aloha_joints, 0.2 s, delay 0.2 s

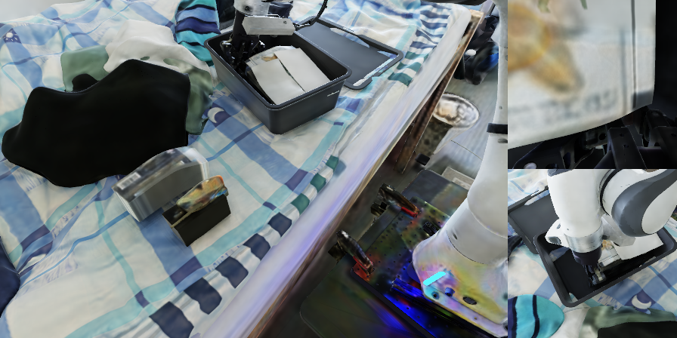R joints -9 29 3 -93 18 124 -2, 692 -25 39, 7 28 -96, 26 92 29, 20. Camera 76 495 563, 48 -43 -76, -70 -71 -3
[-0.165, 0.505, 0.052, -1.632, 0.308, 2.161, -0.036, 0.23]

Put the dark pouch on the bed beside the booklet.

[-0.132, 0.595, 0.038, -1.455, 0.217, 2.166, 0.034, 0.01]
